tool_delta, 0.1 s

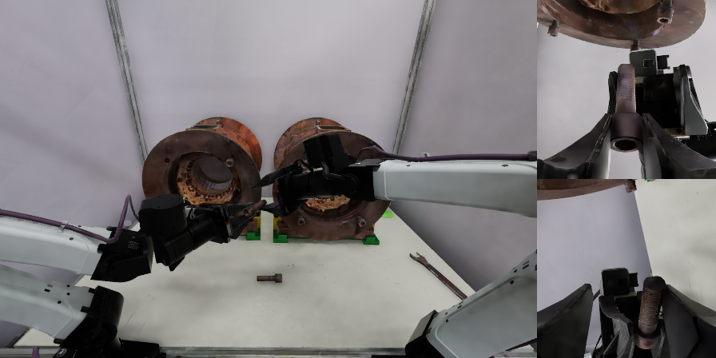R -17 241 488, -66 40 63, 33 91 -23, 50. L -48 260 447, 59 2 80, -19 -97 16, 22. Camera 500, 0 37 93, 100 0 0

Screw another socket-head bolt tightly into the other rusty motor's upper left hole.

R501509496497500500499 L502505500498501499478
